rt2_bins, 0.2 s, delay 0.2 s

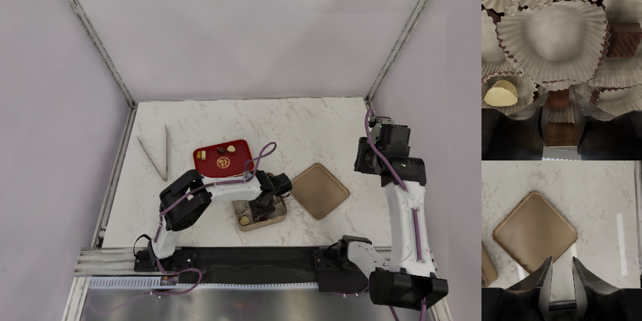R 247 -339 250, 66 -9 -75, -13 -99 0, 23. L 160 -32 28, 16 4 -99, 26 -97 1, 25. Camera -164 13 974, 51 3 -86, 0 -100 -3

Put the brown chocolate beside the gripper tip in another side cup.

0 128 128 128 128 128 128 188 128 128 150 115 122 128 183
